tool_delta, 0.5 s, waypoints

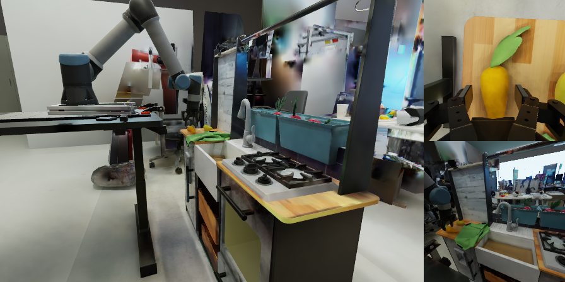R -130 219 1386, -12 99 9, 92 7 39, 54. Camera 262, 0 23 97, 100 0 0

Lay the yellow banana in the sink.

R501556444490491492501
